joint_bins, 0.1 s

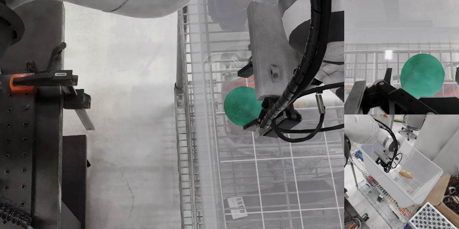R joints 7 68 1 -57 1 96 7, 628 101 53, -48 -2 -88, -3 100 0, 88. Camera 506 -221 814, 1 37 -93, 100 -3 0

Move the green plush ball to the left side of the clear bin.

128 121 128 126 128 123 128 255
